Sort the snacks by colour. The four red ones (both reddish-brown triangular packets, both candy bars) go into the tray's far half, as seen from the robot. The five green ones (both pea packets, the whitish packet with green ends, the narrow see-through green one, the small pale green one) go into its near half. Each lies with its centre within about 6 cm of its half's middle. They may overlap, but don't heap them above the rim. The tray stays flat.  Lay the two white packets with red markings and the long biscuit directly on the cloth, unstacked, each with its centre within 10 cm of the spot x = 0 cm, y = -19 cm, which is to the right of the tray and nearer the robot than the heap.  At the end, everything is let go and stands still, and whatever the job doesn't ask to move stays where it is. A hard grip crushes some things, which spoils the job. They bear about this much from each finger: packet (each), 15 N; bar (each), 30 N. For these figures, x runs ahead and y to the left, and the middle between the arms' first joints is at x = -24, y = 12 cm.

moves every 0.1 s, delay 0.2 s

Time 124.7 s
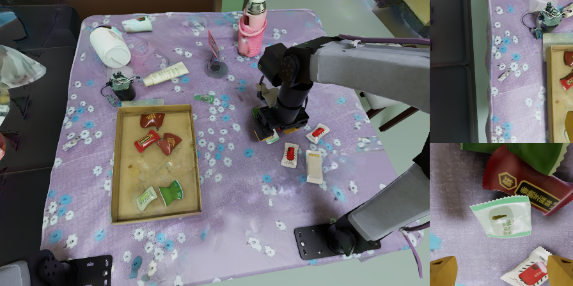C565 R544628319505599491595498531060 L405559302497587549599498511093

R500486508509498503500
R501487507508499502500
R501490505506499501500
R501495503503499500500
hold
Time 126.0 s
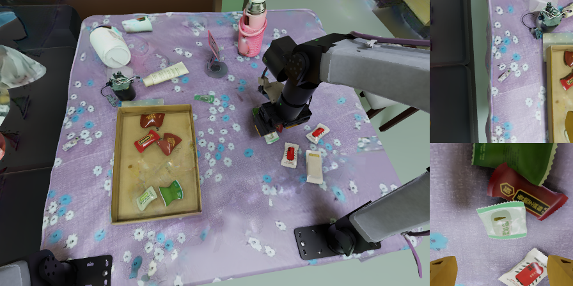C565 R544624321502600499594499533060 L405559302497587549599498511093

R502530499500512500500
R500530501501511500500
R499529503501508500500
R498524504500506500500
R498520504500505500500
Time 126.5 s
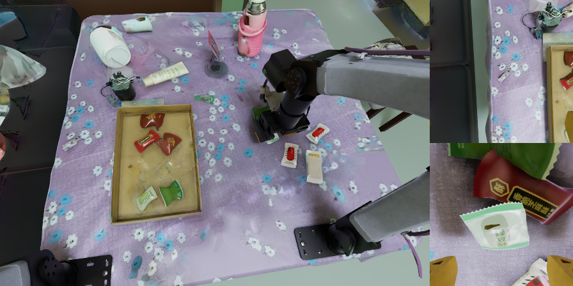C565 R545632319502600499596498527060 L405559302497587549599498511093

R499514503499504500495
R499511501499503499495
R500509500498503499495
R500509498498503499495
R500509498497503499495
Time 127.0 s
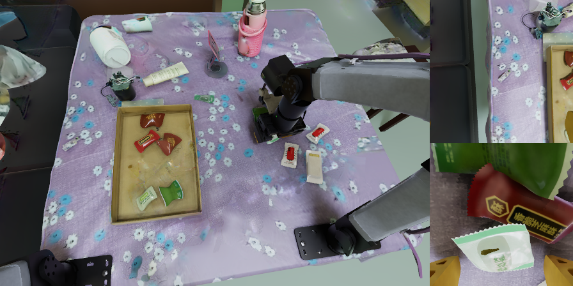C565 R545635320501600501597499526055 L405559302497587549599498511093

R501509497497503499495
R500507498497503499495
R500504499499502499495
R500504499499501499495
R501504499499500499495
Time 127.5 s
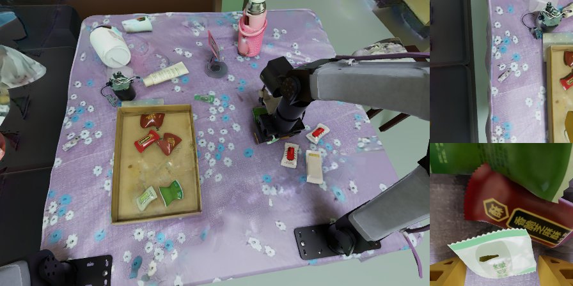C565 R545636320501600500597499523046 L405559302497587549599498511093

R501504499499500499495
R501504499499499499495
R501504498499499499495
R501504498499499499495
R501504498499499499509
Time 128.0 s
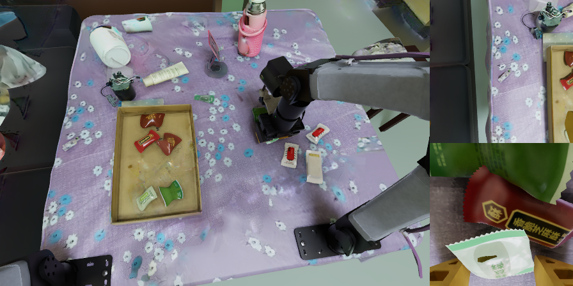C565 R545636320501600500597499523041 L405559302497587549599498511093

R501504498
R500499499500499500500
R500494500501499500500
R498479504508499503500
R496464508514499506500
R495455510517499508500
R494451512518499508500
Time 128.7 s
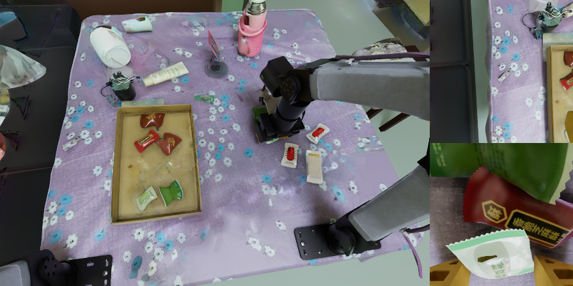C565 R545635320501600502597499522041 L405559302497587549599498511093

R496466509512499506500
R498480504507499503500
R498488502504499502500
R498488502504499502500
R498488502504499502500
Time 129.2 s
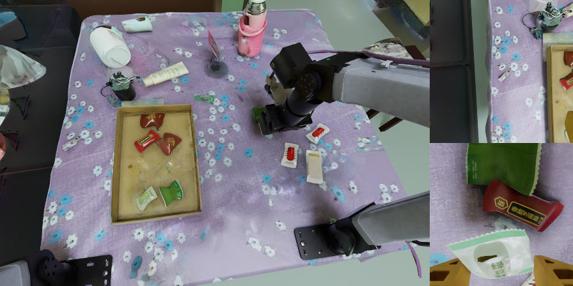C565 R544626322495599514597502523041 L405559302497587549599498511093

R498488502504499502500
R499489502504499502500
R499491501503499501500
R499496500
hold
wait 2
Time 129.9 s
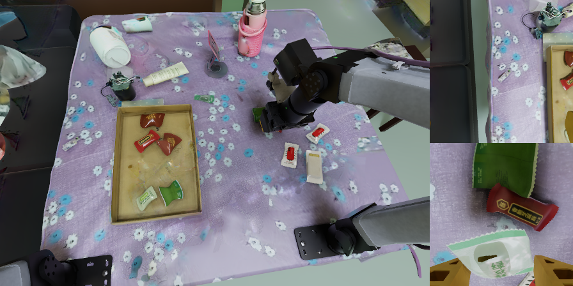C565 R543623323493598517597503523041 L405559302497587549599498511093

R492499496
R485497492
R466491483498499499500
R449485475497499498500
R435480469495499497500
R431481466493501496500
R434491462490502493500
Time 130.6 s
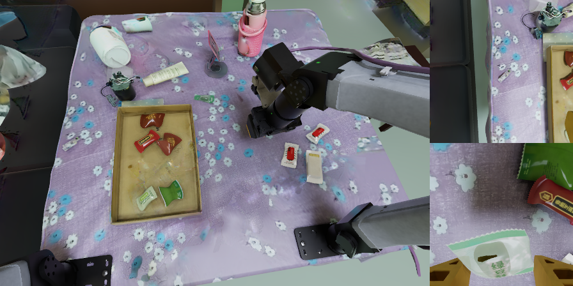C565 R527618316491598518595503531041 L405559302497587549599498511093

R437496458489503491500
R438499458489503490500
R438500458490503490500
R440507459490503490500
R443513459490502490500
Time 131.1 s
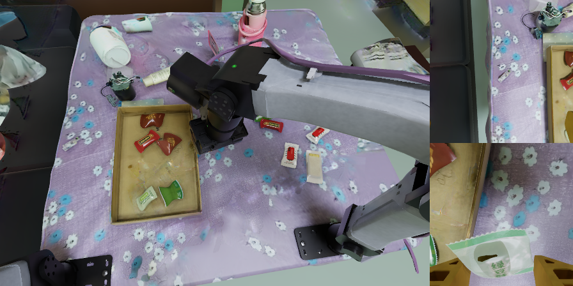C565 R494612302493599510593503538041 L405559302497587549599498511093

R461534466490502490500
R476551473491502490500
R495558482492503491500
R499556491493503494500
R499545495495503497500
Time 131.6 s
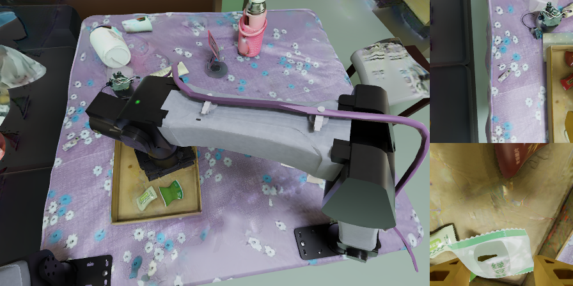C565 R477622290501600504591498540041 L405559302497587549599498511093

R497535496496503499500
R496527497497503500500
R497523496497502499500
R499522496496502498500
R500521496496502498500
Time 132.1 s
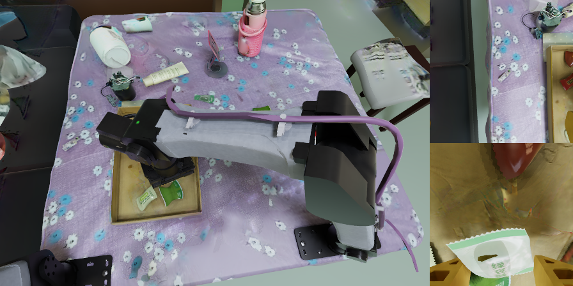C565 R477630290501600504592498539041 L405559302497587549599498511093

R501521495496502497517
R502520495496502497517
R502519495496502497510
R502519494496502496500
R503519494496502496500
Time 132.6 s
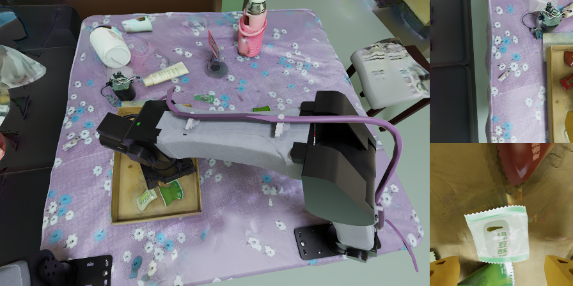C565 R476630290500600504592499539057 L405559302497587549599498511093

R503516495496501497500
R501509497497501499500
R500503498
R500503498
R500503498
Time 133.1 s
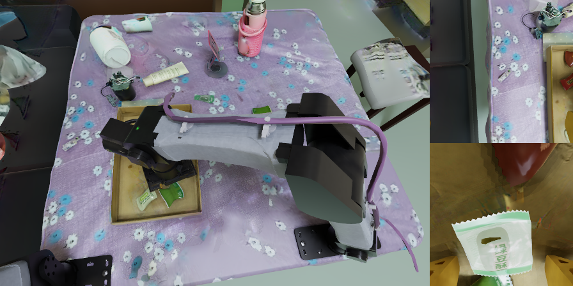C565 R477634289503600502592497538057 L405559302497587549599498511093

R500502498
R500502498
R500502498
R500502499
R501502499
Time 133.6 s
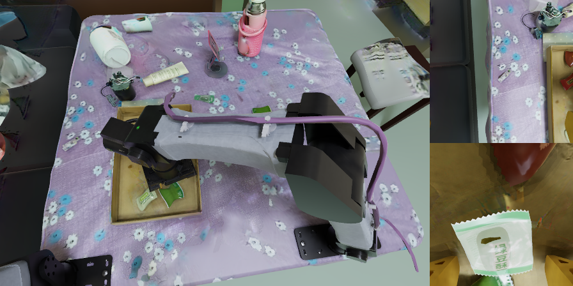C565 R477634289503600501593497537057 L405559302497587549599498511093

R501502499
R501502500
R501502500
R502502500
R502496500
R502491501
R501474501
R501458500
R509442508
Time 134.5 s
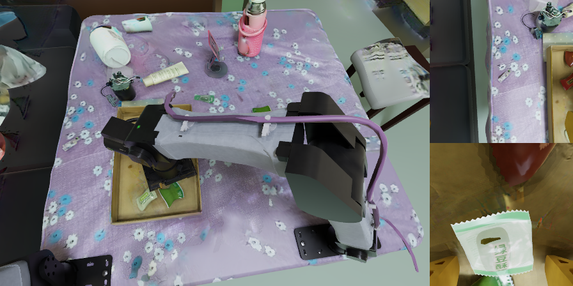C565 R477634289502600500593498537057 L405559302497587549599498511093

R519431516502501499500
R543443529502503498514
R562451543502505498514
R574460552503506500508
R576469554503506500500
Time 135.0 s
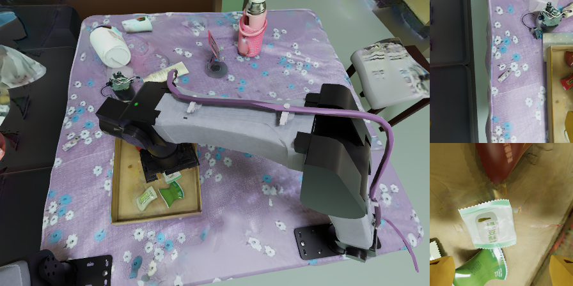C565 R482623296503600497595498532071 L405559302497587549599498511093

R572476552504505500500
R566479553505504502500
R564480554506503503500
R563478556507503504500
R561480556508503503500
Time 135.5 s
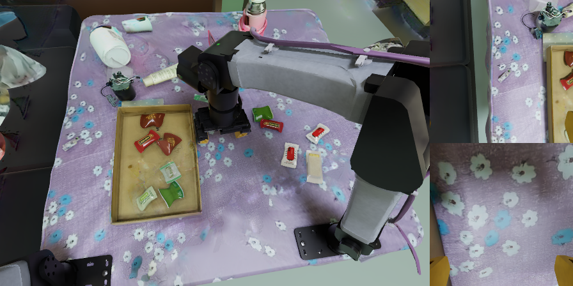C565 R513623317506600492599495516072 L405559302497587549599498511093

R560482555508502503500
R551489547508499502500
R542496540507498501500
R525500528506496500500
R514504519505495499500
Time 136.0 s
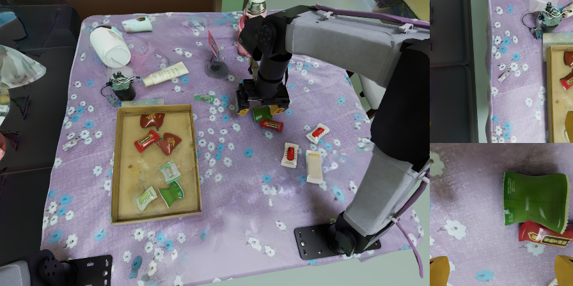C565 R536623336502600494600498505072 L405559302497587549599498511093

R506499512505495499500
R504495509505496499500
R504492507504497499500
R504491507504497499500
R504491506503498498500
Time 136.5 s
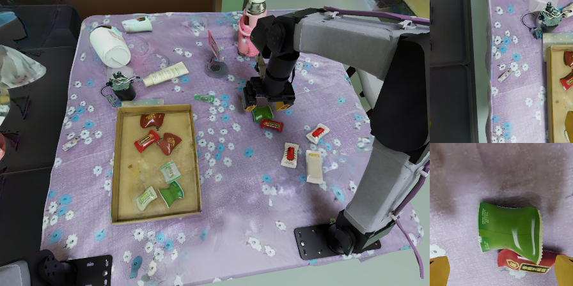C565 R538627339501600496600499507072 L405559302497587549599498511093

R504491505503498498500
R504491505503498498500
R504491505503499499500
R504491505503500499500
R503491504503500499500
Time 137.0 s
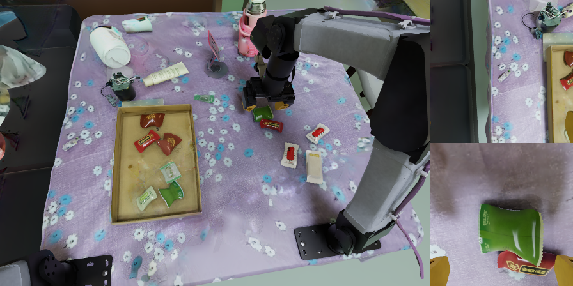C565 R538627339501600496600499509072 L405559302497587549599498511093

R502491504
R501492502
R500493501
R500495499
R500495499
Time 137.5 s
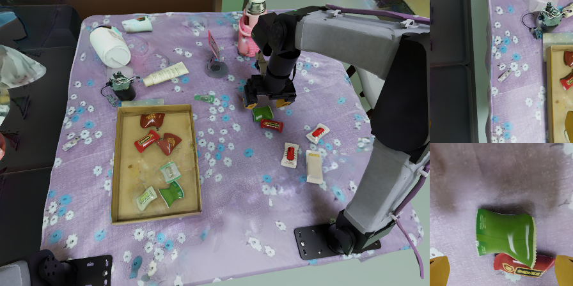C565 R539626341502600498600498509072 L405559302497587549599498511093

R500495498
R500497498
R500499498
R500501498
R500501498
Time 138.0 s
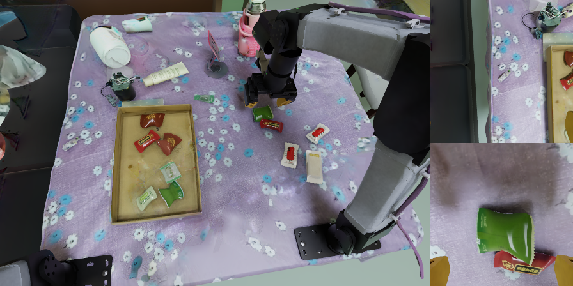C565 R539624341502600499600498509072 L405559302497587549599498511093

R500501498
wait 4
R500507499
R500512499
R501523499
R501534499
R500537502
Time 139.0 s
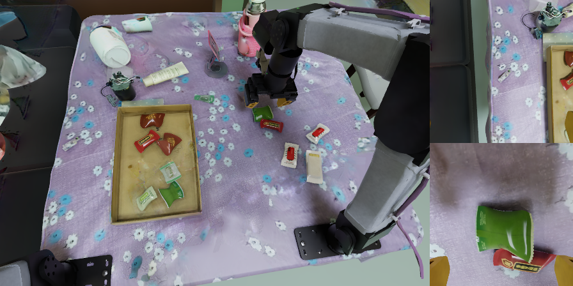C565 R539625340502600498600498509072 L405559302497587549599498511093

R499535505
R498531507
R499529506
R499526504500500500495
R500524502499500500495
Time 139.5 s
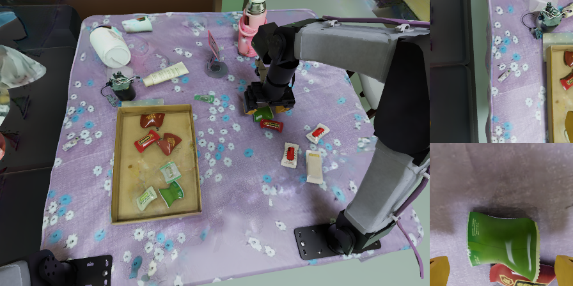C565 R539631340502600499600498509072 L405559302497587549599498511093

R501522501498500499495
R501521501498500499495
R501521500498500499495
R501521500498500499495
R501518500498500499495
